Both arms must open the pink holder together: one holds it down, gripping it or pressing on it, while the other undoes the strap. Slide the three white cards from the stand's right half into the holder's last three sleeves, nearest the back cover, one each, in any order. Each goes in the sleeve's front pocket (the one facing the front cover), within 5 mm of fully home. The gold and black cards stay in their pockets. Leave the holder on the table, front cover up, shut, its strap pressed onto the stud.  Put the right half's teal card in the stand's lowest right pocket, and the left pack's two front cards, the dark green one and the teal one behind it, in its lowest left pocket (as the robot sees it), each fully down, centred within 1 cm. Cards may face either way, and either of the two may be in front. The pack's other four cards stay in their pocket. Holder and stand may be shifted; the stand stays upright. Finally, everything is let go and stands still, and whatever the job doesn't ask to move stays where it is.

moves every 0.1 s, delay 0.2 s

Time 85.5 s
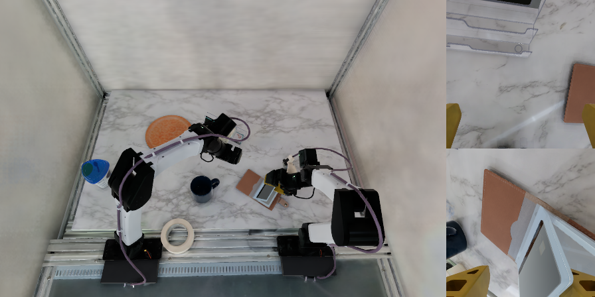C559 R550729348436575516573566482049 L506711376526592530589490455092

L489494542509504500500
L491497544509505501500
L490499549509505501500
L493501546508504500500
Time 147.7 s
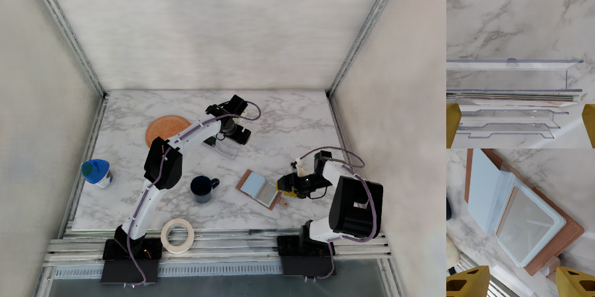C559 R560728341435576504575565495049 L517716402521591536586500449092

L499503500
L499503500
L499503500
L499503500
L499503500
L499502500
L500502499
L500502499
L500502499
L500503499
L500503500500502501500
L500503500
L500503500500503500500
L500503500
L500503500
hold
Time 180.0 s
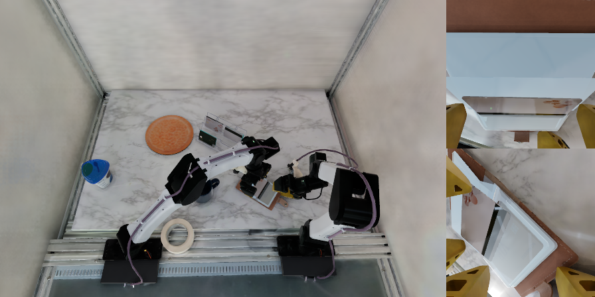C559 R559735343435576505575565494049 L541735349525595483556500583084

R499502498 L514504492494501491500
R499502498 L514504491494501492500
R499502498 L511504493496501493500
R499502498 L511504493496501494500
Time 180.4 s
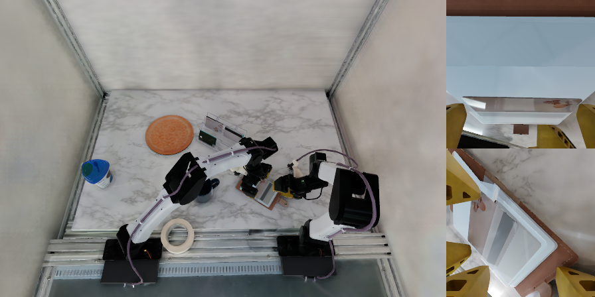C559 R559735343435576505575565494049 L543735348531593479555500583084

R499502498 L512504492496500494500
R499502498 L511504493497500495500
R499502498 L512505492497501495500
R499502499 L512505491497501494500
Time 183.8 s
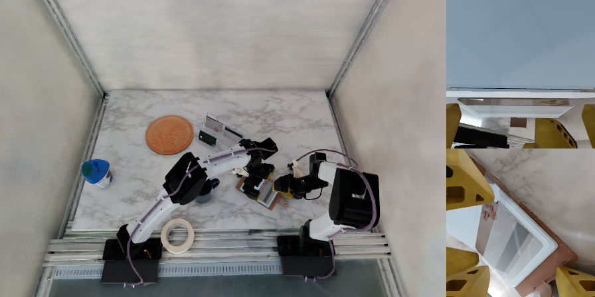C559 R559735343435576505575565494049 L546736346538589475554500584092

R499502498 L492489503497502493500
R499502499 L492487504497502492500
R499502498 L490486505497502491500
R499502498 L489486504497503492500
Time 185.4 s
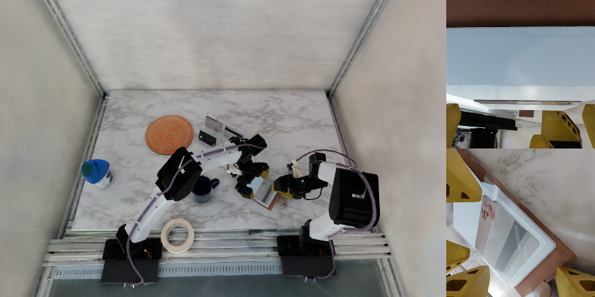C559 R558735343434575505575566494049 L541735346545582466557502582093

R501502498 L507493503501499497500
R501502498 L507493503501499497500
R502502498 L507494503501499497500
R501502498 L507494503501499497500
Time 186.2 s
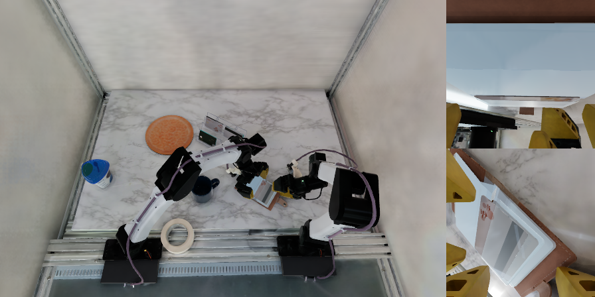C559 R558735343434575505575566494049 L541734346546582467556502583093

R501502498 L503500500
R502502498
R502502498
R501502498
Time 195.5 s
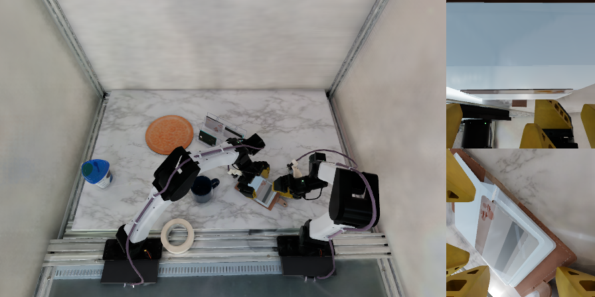C559 R558735343434575505575566494049 L544733347553578467554498584090

R502502498 L498510498
R502502498 L498510498
R501502498 L498510498
R501502498 L498510498
R502502498 L498510498
R502502498 L498509498
R501502498 L499507498
R501502498 L499503499
R502502498 L499502499
R502502498 L499502499
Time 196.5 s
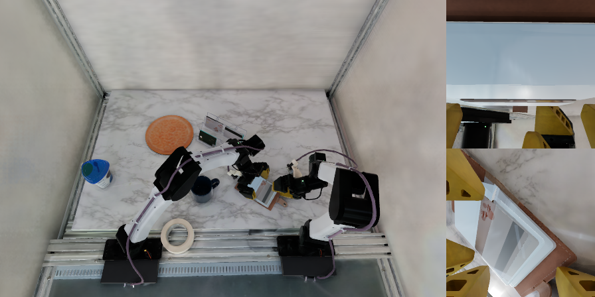C559 R558735343434575505575566494049 L543735346553578467554500584090

R501502498 L499502499
R502502498 L499502499
R502502498 L499502499
R501502498 L499502499
R501502498 L499502499
R501502498 L499502499
R502502498
R502502499
R501502498
R502502498
R502502498
R501502498 L498500499
R502502498 L498498498
R502502498 L498497498
R501502498 L498496499
R501502498 L498497500
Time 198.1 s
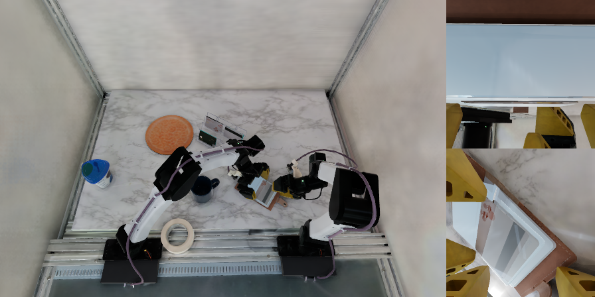C559 R558735343434575505575566494049 L544735346553578466554500584090

R502502498 L498498502
R502502498 L497499502
R502502498 L497499502
R501502498 L497499502
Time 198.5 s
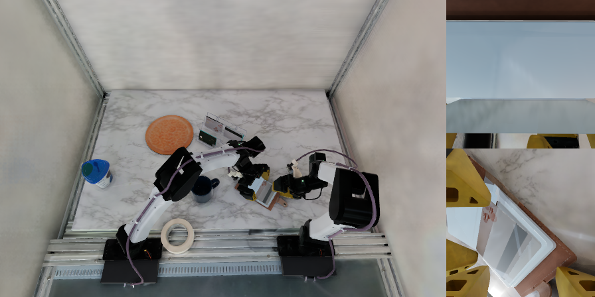C559 R558735343434575505575566494049 L544736345553578466554500584090

R502502498 L497499503
R502502498 L497499503
R502502498 L497499503
R501502498 L497499503
R502502498 L497499503
R502502498 L497499503
R501502498 L497499502
R501502498 L498498501
R502502498 L498498501
R502502499 L498498501
R502502498 L498498501
R501502498 L498498500
R502502498 L499498500
R502502498 L499499500
R501502498 L499498500
R501502498 L498499500
R502502498 L498499500
R502502498 L498499500
R502502498
R502502498
R502502498
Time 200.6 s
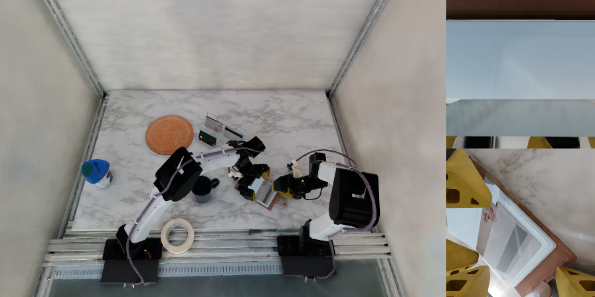C559 R558735343434575505575566494049 L544736345553578466554500584090

R502502498
R501502498
R501502498
R502502498 L500499500500500500489
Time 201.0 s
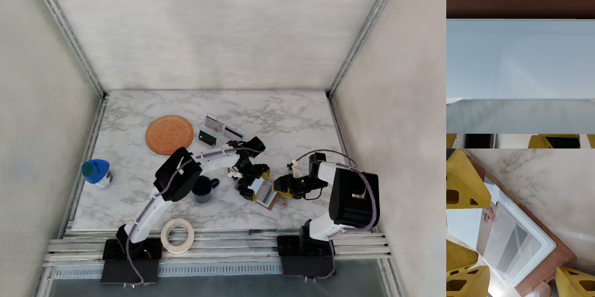C559 R558735343434575505575566494049 L544736345553578466554500584090

R502502498 L500499499500500500489
R502502498 L501499500500500500493
R502502498
R502502498
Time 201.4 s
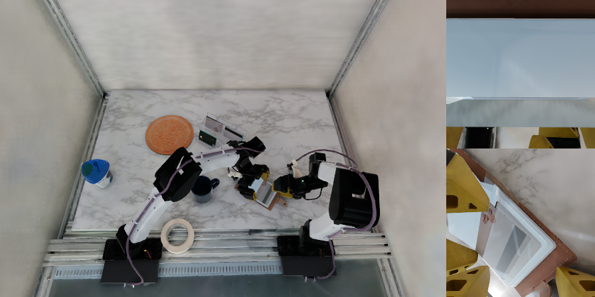C559 R558735343434575505575566494049 L543736345552578466554500584084

R501502498
R501502498 L501499500499500499506
R501502498
R501502498
R501502498
R501502498
R501502498
R501502498
R501502498
R501502498
R501502499
R501502498 L502500500
R501502498 L504500498
R501502499 L506500498
R501502498 L508500497
R501502498 L509500496
R501502498 L510500497
R501502498 L512500497
R501502498 L513500496
R501502499 L515501495
R501502499 L516501494
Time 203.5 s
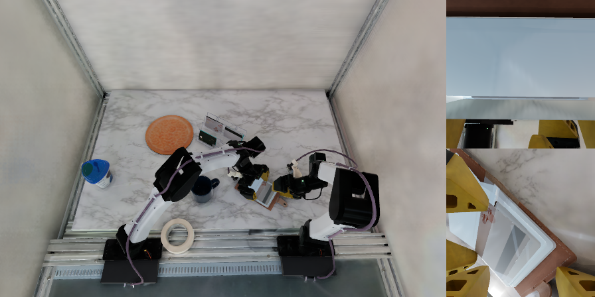C559 R558735343434575505575566494049 L543735345552579467554500584084

R501502498 L516501494
R501502499 L516501494
R501502499 L516502494
R501502499 L516502495
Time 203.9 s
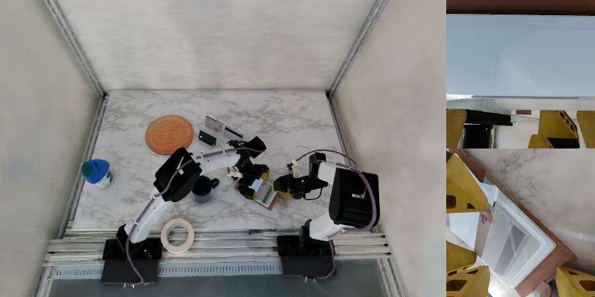C559 R558735343434575505575566494049 L543735345551579467553501585084

R501502498 L516502495
R501502499 L516502495500501497500
R501502498 L514502495500501497500
R502502499 L512502496499501497500
R501502499 L512502496499501497500
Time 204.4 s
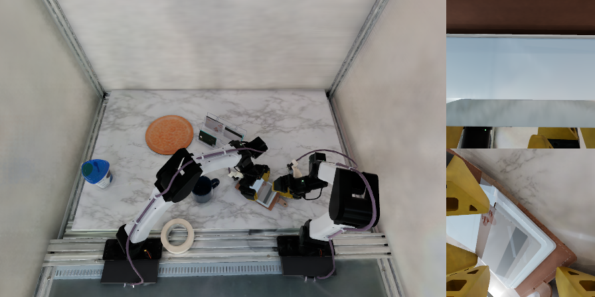C559 R558735343434575505574566494049 L544735344550580468553501585084

R501502499 L513502496499501496500
R501502499 L512502496499501496500
R502502499 L512502496499501496500
R501502498 L511503497499501496500
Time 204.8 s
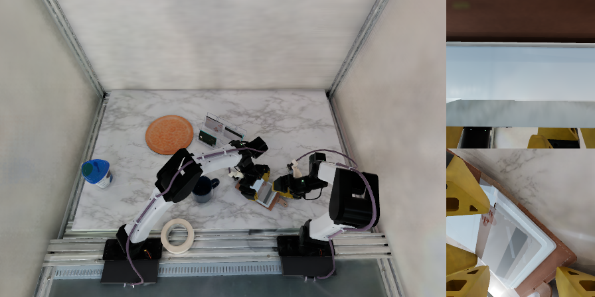C559 R558735343434575505574566494049 L544735344550580467553502585084

R501502498 L509504498499501496500
R501502498 L507505499499501496500
R502502499 L506506500499501496500
R501502499 L505507501500501496500
R501502499 L504508501500501496500
R501502499 L504508501499501496500
R501502498 L504508501499501496500
R502502499 L504508501499501496500
R501502499 L504508501500501496500
R501502499 L504508501500501496500
R501502498 L504508501499501496500
R502502499 L504507501500501496500
R501502499 L504507501500501497500
R501502498 L504507501500501497500
R501502498 L504507501500501497500
R502502499 L503506500500501496500
R502502499 L502505500501501496500
R501502499 L501504499501502496500
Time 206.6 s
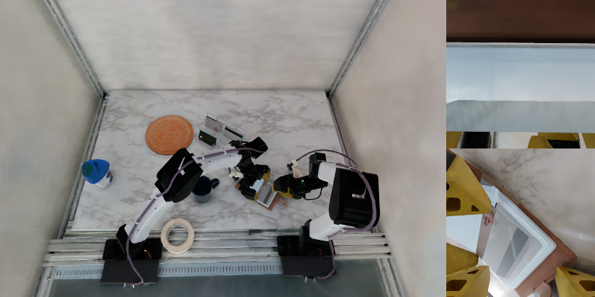C559 R558735343434575505574566494049 L544735344550580467553501585084

R501502498 L500503498502502496500
R501502499 L500502498503501497500
R501502498 L500502498503501497500
R502502499 L501501497503501498500
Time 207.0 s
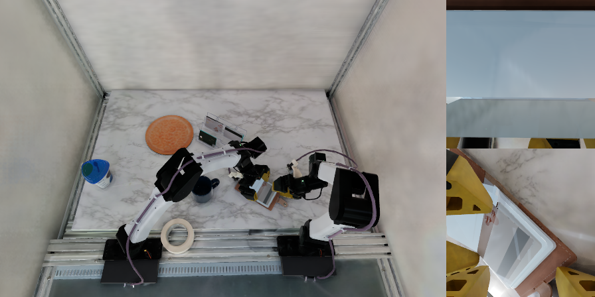C559 R558735343434575505574566494049 L544736344552579467554500584084

R501502499 L502501496502501499500
R501502499 L504501495502501499500
R501502498 L506501494502501499500
R501502499 L507500493502501499500
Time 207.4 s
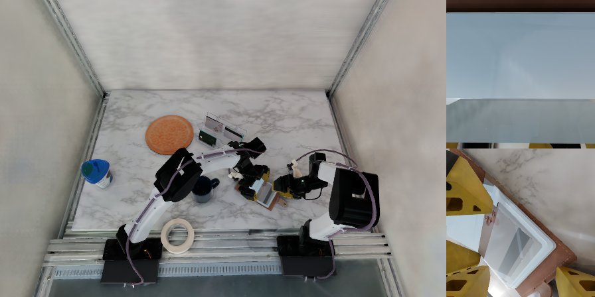C559 R558735343434575505575566494049 L544736344552578467553500585084

R501502499 L509500492502501499500
R501502499 L509500492503501499500
R501502499 L509500492503501499500
R501502499 L509500492503501499500
R501502498 L509500492503501499500
R501502499 L509500492503502499500
R501502499 L509500492503502499500
R501502498 L509500492503502499500
R501502499 L509500492503502498500
R501502498 L509500492503501498500
R501502499 L509500492503502499500
R501502499 L509500492503502498500
R501502499 L509499492503502498500
R501502498 L509498491503502498500
R501502498 L509498491503502498500
R501502499 L509497490503502498500
R501502498 L509497490503502498500
R501502498 L509497490503502498500
R501502499 L509496490503502498500
R501502499 L509497490503502498500
R501502499 L509497490503502498500
R501502499 L509496490503502498500
R501502498 L509497490503502498500
R501502498 L509497490503502498500
R501502498 L509496490503502498500
R501502498 L509496490503502498500
R501502499 L509497490503502498500
R501502499 L507496492503502498500
R501502498 L506495494503502498500
R501502499 L504495496503503498500
R501502498 L503494497503503498500
R501502498 L502494498503503498500
R501502499 L502494500503503498500
R501502499 L502494500503504498500
R501502499 L503494501503505498500
R501502498 L505494503503505498500
R501502498 L505494503503506498500
R501502498 L506495503503506497500
R502502498 L506495503503506497500
R502502498 L506496503502505497500
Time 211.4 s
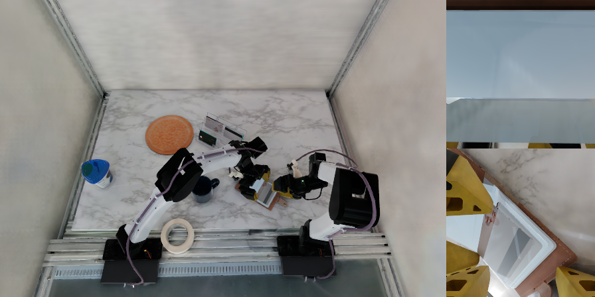C559 R558735343434575505574567494049 L544736345551579466554501584084

R502502498 L506496502502505496500
R502503498 L506496502503504496500
R502503498 L506496502503504496500
R502503498 L506496502503504496500
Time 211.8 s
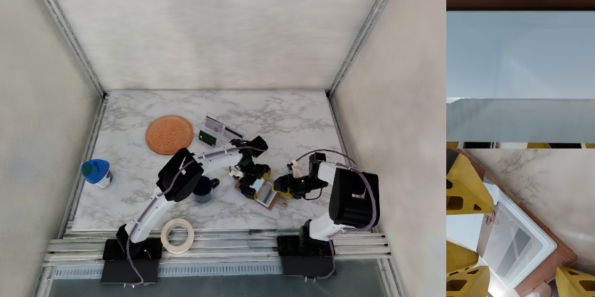C559 R558734343433575505574567494049 L544736345550580465555502583084

R502503498 L505496502502504496500
R502503498 L506496501502503496500
R502503498 L505496501502503496500
R502503498 L505496501502503496500
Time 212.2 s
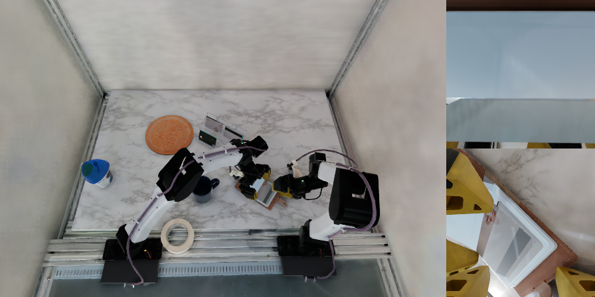C559 R558734343433575505574567494049 L544736345549580465556501583084

R502503498 L505496501502503496500
R502502498 L505496501502503496500
R502502498 L505496501501502497500
R502502498 L505496501501501497500
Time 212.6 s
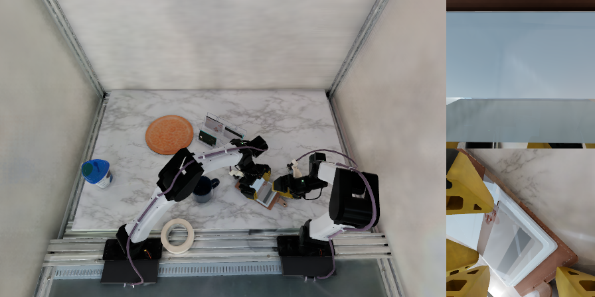C559 R558735343434575505574567494049 L544736345549580465557500582084

R502502498 L505496501501501497500
R502502498 L505496500501501497500
R502502498 L505496500501501497500
R502502498 L502496502501501497500
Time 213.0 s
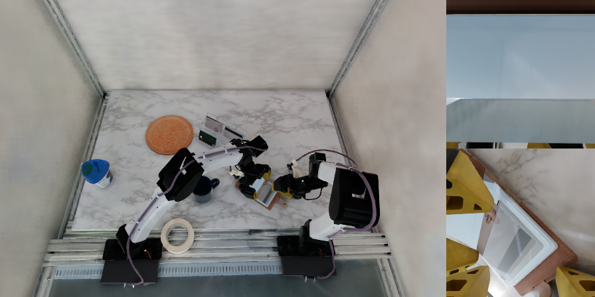C559 R558735343434575505574567494049 L544736345549580465558500582084

R502502498 L500496503501501497500
R502502498 L498496504502501497500
R502502498 L496496505502501496500
R502502498 L495496505502501496500
R502502498 L493496506502501497500
R502502498 L493495506503500498500
R502502498 L493495506503500498500
R502502498 L493495506503500498500
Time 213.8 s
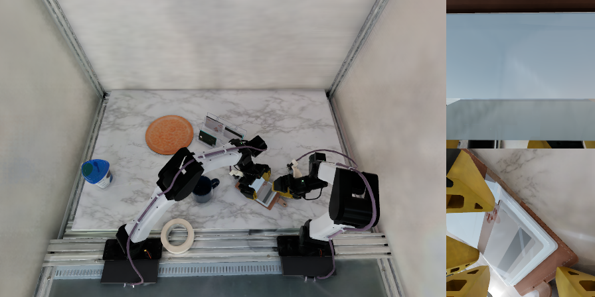C559 R558735343434575505574567494049 L544736345551578464558500581084

R502502498 L493495506504500499500
R502502498 L493495506504500499500
R502502498 L493495506504500500500
R502502498 L493496506505500500500
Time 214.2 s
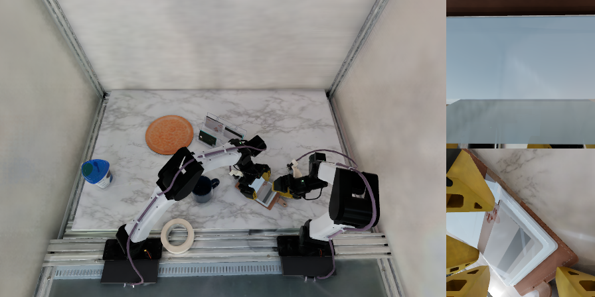C559 R558735343434575505574567494049 L544736345552577463558499581084

R502502498 L493496506505500501500
R502502498 L494496505505500501500
R502503498 L494497505504500502500
R502503498 L495497504503500502500
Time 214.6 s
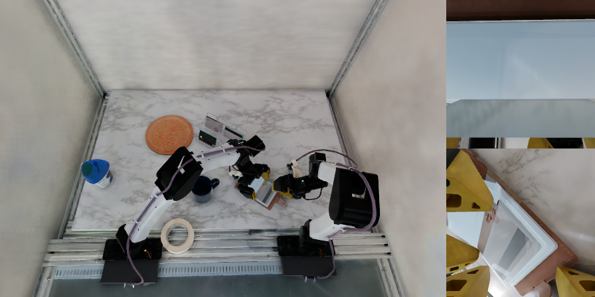C559 R558734343433574505574567495049 L544736345553576464558498582084

R503503498 L496498504503501501500
R503503498 L497498503
R503503498 L498499502
R503503498
